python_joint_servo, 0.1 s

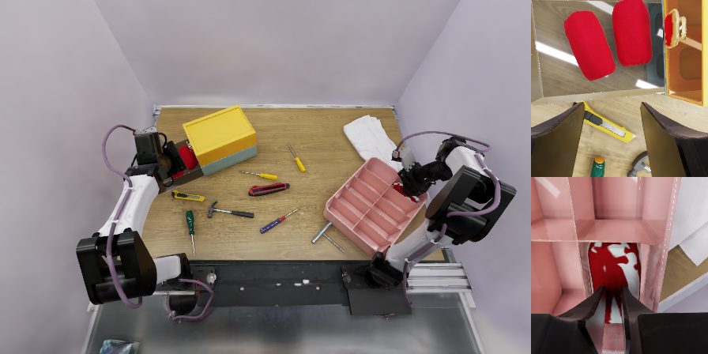R joints -34 103 73 -59 -20 -78, 280 -462 68, 22 27 -94, 71 -71 -4, 14. L joints 8 74 50 -20 -3 -17, 345 359 136, 70 17 -69, 38 -91 17, 57. Camera -111 44 854, 50 -1 -87, -1 -100 0
right.servo_j([-0.596, 1.794, 1.280, -1.026, -0.345, -1.369])
right.gripper.move(0.014)
left.servo_j([0.146, 1.288, 0.875, -0.346, -0.053, -0.303])
left.gripper.move(0.057)

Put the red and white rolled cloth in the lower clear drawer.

right.servo_j([-0.597, 1.745, 1.392, -1.192, -0.345, -1.369])
right.gripper.move(0.000)
left.servo_j([0.171, 1.137, 0.819, -0.418, 0.051, -0.389])
